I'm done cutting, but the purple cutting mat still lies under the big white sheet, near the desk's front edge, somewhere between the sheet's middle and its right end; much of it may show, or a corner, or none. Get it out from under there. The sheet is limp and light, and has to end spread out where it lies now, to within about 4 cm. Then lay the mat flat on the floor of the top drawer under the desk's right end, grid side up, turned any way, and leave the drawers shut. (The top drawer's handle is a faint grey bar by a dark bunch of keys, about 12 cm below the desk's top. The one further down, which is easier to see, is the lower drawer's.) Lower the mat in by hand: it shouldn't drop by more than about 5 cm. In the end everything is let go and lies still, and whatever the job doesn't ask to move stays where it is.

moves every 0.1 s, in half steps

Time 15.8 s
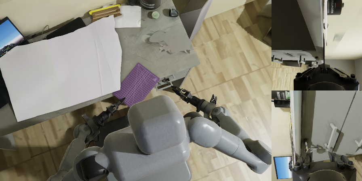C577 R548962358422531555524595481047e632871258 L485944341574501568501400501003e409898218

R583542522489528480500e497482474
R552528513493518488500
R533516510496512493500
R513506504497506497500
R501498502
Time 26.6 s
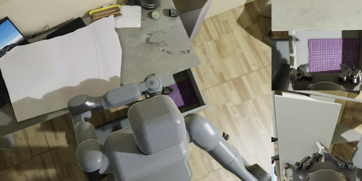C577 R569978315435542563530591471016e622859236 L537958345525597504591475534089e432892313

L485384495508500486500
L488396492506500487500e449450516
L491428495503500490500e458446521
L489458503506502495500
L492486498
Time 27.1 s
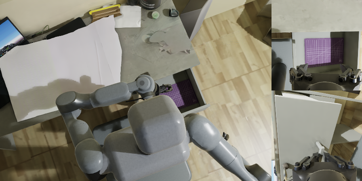C577 R569978315435542563530591471016e622859236 L535935344535593509587464532089e422882316

L494498498e493490504
Le496490505
L496504501
L496504499
L496504499
L496504499
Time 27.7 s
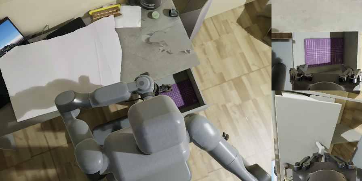C577 R569978315435542563530591471016e622859236 L534935344536593509587463532089e421881316

hold
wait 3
R496500513
R492500527
R480500561
R468500589
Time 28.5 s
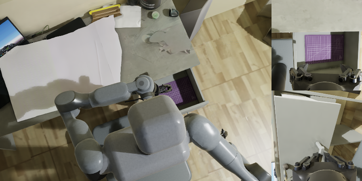C577 R567978322436542564529591469016e622862237 L534935344535593509587464532089e421881316

R462498608
R460498609
R459498611
R459498613e489560530
R459498613e486564533
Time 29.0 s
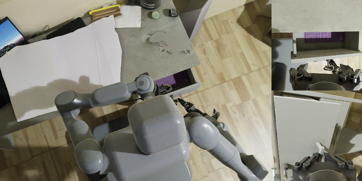C577 R557978348435542563529591469016e622873244 L534935344535593509587464532089e421881316

R461498612
R461498612
R459498611
R469498585
R479498556
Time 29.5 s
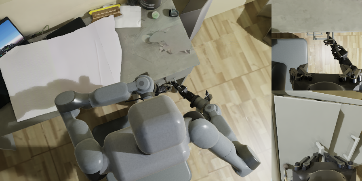C577 R549978370435542564529591470016e620886254 L534935344535593509587464532089e421881316

R487498536
R489498530
R494498519
R497498510e509498513
R498498506e509496511
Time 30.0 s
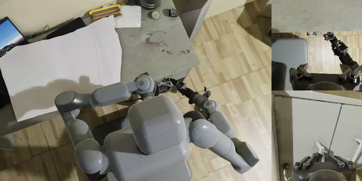C577 R547978375435542564529591470016e619888258 L534935344535593509587464532089e421881316

R499500504
R499500504
R499498504
R499498504
R499500504
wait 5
R499498504501500498530
R499498504501500498530
R496500499500498500525
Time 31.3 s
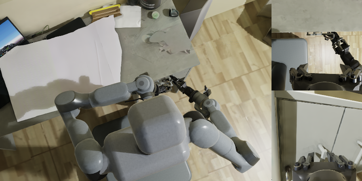C577 R548977377436542564530591471041e620888259 L534935344535593509587464532089e421881316

R495508488498498501507
R496508491
R500506494
R499504496
R507498490
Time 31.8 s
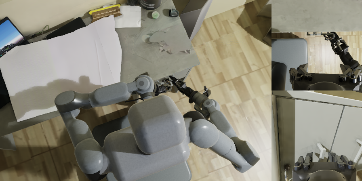C577 R547978376435542564530591471045e620887258 L534935344535593509587464532089e421881316

R513494483
R530480469
R541470460
R544472457
R542476458
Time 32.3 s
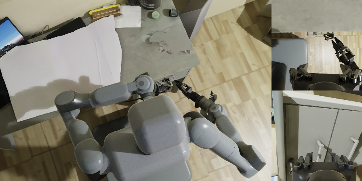C577 R555973368435542564530591471045e624880253 L534935344535593509587464532089e421881316

R529482471
R518488480e519468499
R507490492e515480505
R500498494
hold
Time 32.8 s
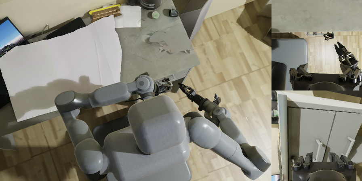C577 R559971364435542564530591470045e627874252 L534935344535593509587464532089e421881316

hold
hold
hold
hold
hold
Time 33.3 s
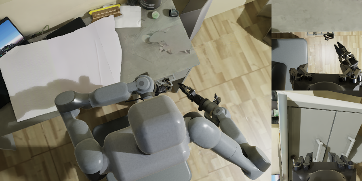C577 R559971364435542564530591471045e627874252 L534935344535593509587464532089e421881316

hold
hold
hold
hold
hold
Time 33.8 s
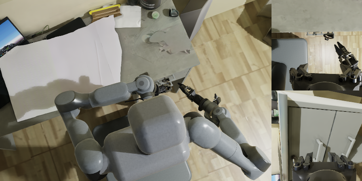C577 R559971364435542564530591471045e627874252 L534935344535593509587464532089e421881316

done
